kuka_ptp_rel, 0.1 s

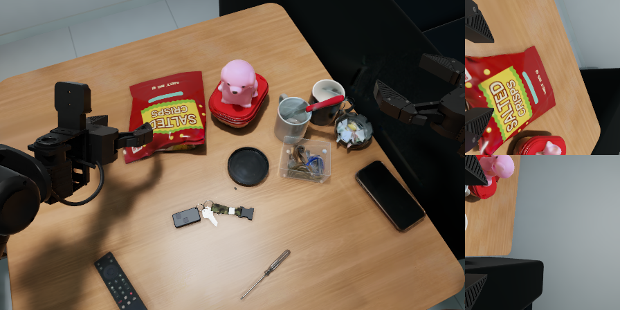R joints 5 -10 -34 -148 -8 66 42, 483 -343 263, 93 25 -27, 26 -97 0, 108. L joints -47 48 -38 -102 74 61 16, 596 167 126, 62 -33 -71, -47 -88 0, 86. Camera 163 61 777, 41 -12 -90, -29 -96 0

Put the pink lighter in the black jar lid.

L: PTP_REL {A1 -0.39, A2 1.25, A3 -0.46, A4 0.96, A5 -0.97, A6 0.06, A7 -2.59}
L: GRIP(80.8)
